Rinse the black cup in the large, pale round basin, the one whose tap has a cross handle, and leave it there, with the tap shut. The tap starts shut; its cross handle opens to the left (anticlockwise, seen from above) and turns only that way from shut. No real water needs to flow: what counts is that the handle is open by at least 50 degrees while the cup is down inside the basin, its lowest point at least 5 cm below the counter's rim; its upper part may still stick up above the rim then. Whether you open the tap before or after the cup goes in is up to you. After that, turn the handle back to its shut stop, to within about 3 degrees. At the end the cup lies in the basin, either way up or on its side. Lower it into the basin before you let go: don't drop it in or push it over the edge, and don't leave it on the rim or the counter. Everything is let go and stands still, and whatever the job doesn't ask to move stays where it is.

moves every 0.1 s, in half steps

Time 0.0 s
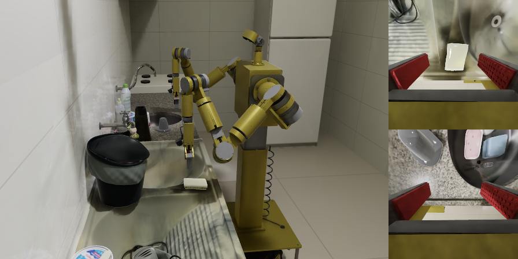C521 R471668794499600498489502599085e501641827 L495671581502600500489500599085e530642556

R490502485499494506500
R480504462497488512500 L502504500
R465510434494480519500e499492512 L502504500
R449514412493472527500e499494510
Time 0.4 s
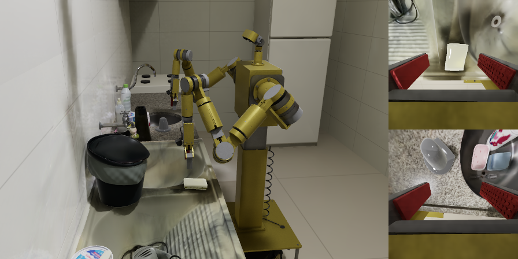C521 R465669784488599494478503597084e501641827 L495671582501600500489500599085e530642556

R448514416495470528500
R451514412495470526500
R465510434496478520500
R479506454497486514500
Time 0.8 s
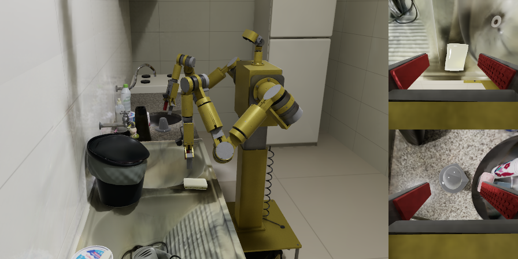C521 R456672771474596489461499592084e501642826 L495671582502600500489500599085e530642556

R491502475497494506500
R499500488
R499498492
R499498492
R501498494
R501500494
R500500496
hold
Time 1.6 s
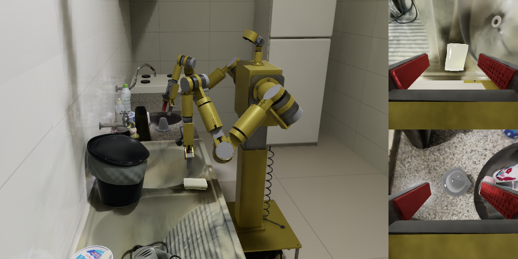C521 R455672769472595488459500591084e501643826 L495671582502600500489500599085e530642556

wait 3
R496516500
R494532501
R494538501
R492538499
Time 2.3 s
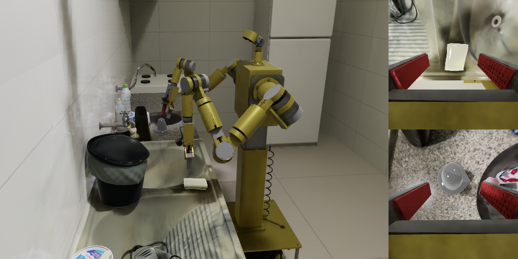C521 R454678768472595487459500591084e503647826 L495671582502600500489500599085e530642556

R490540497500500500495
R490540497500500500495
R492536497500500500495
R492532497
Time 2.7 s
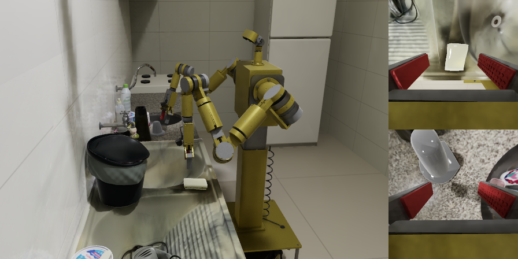C521 R451685767472595487459500591079e506650827 L495671582502600500489500599085e530642556

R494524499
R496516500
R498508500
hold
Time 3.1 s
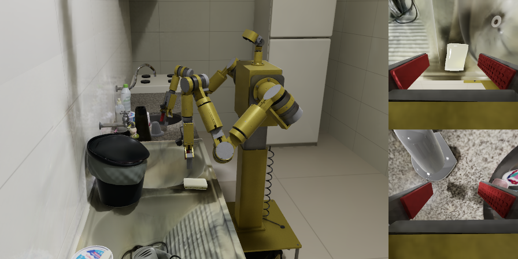C521 R451688767472595487459500591079e507651828 L495671582502600500489500599085e530642556

hold
hold
R499500488500490500500
R496498477500480500500
R494498465500468500500
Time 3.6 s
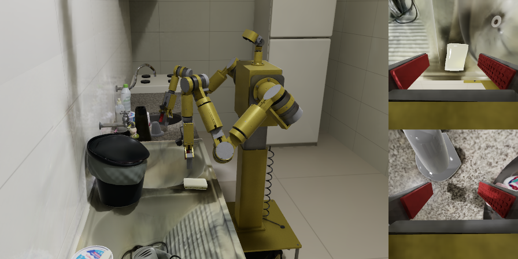C521 R450688764473595484449500586079e506650827 L495671582502600500489500599085e530642556

R491498453500458500500
R485498454500466500500
R480498458500474500500e476454503
R478502463500486500500e473450505
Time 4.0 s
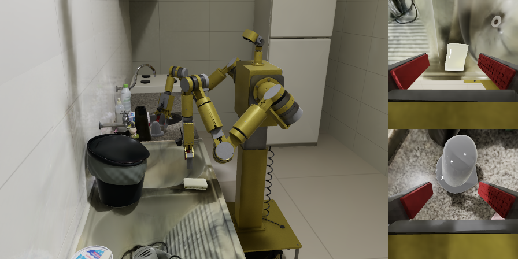C521 R447688753478595478430501571079e502645826 L495671582502600500489500599085e530642556

R472502475
R475502473
R477502473
R482502482e486466501
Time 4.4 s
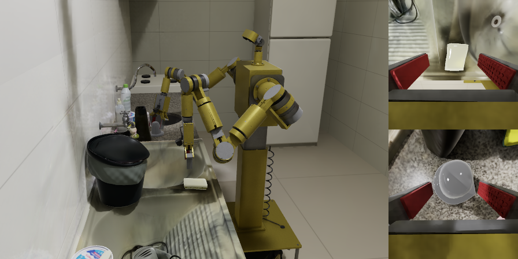C521 R442689748478595478430500571079e499640823 L495671582502600500489500599085e530642556

R489500489e487462511
R492498501
hold
hold
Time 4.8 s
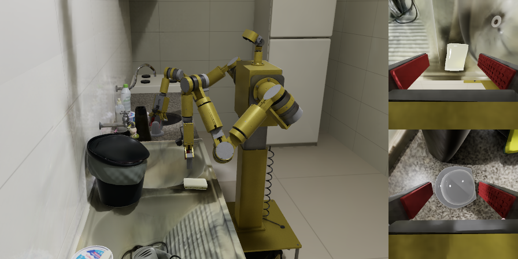C521 R441689747478595478429500571079e497636824 L495671582502600500489500599085e530642556

hold
R500500500500500500492
R500500500500500500492
R500500500500500500485
R500500500500500500485
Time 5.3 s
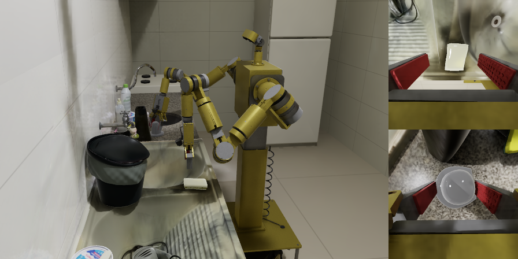C521 R441689747478595478429500571064e497636824 L495671582502600500489500599085e530642556

R500500500500500500485
R500500500500500500485
R500500500500500500485
R500500500500500500485
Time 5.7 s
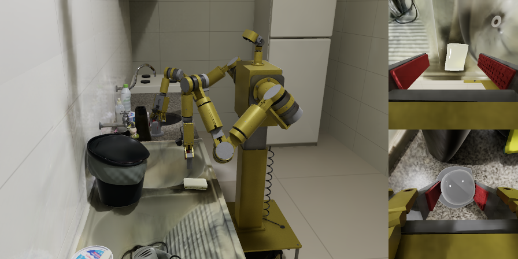C521 R441689747478595478429500571051e497636824 L495671582502600500489500599085e530642556

R500500500500500500485
R500500500500500500492
R500500500500500500492
R500500500500500500492
